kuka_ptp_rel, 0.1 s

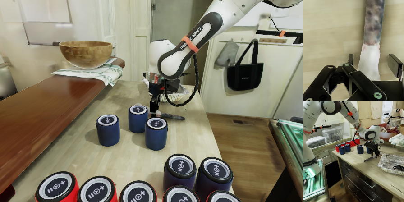R joints -9 42 8 -101 -6 142 -12, 655 -19 16, -1 2 -100, -22 97 3, 57. Camera 372 624 440, 38 -80 -45, -89 -45 4

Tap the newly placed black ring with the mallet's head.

PTP_REL {A1 -0.08, A2 -0.10, A3 0.06, A4 -0.11, A5 -0.02, A6 0.00, A7 0.03}
GRIP(55.6)
